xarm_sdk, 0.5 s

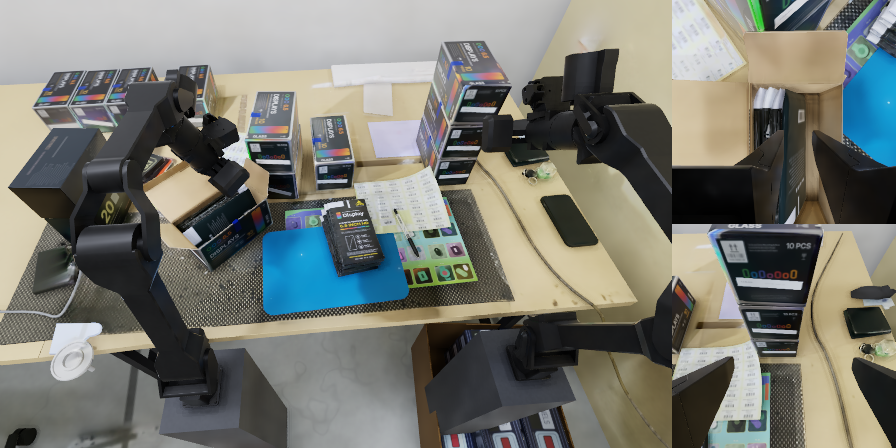R 353 -306 269, 75 1 -66, 0 -100 -2, 86. L 380 268 157, 20 -25 -95, -73 -69 3, 20. Camera -155 73 719, 58 -4 -81, -7 -100 0
right.set_servo_cartesian([353.3, -306.1, 269.1, -178.5, -48.7, -1.0])
right.set_gripper_position(850)
left.set_servo_cartesian([379.8, 268.2, 157.4, 178.1, -18.8, -46.0])
left.set_gripper_position(201)

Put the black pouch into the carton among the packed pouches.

right.set_servo_cartesian([353.3, -306.1, 269.0, -178.5, -48.8, -1.0])
left.set_servo_cartesian([378.1, 265.7, 187.2, 178.1, -18.7, -46.0])
left.set_gripper_position(444)
